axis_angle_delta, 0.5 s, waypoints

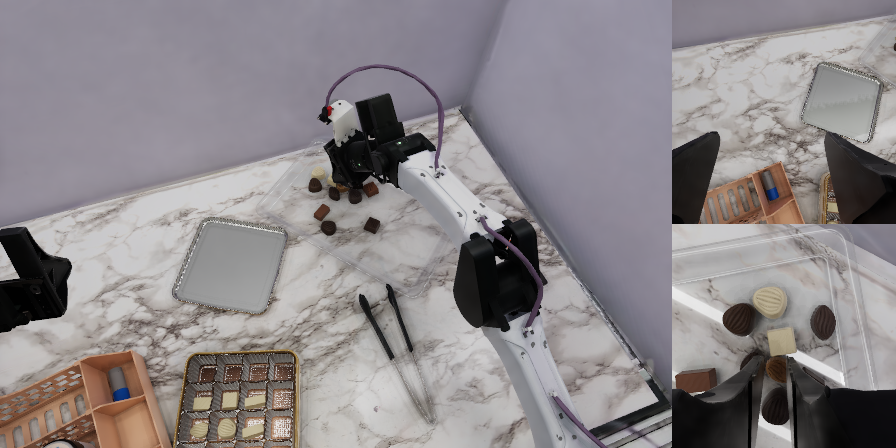R 656 -206 52, 66 38 -65, 48 -88 -3, 17. L 434 252 336, 89 -18 -42, -19 -98 1, 87. Camera 122 -9 765, 50 -18 -85, -33 -94 0

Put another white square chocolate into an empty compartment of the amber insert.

right position: 0.6 0.0 0.3; rotation: 0.51 -0.82 -0.26 1.9; gripper: 1.7
left position: 0.0 0.0 0.0
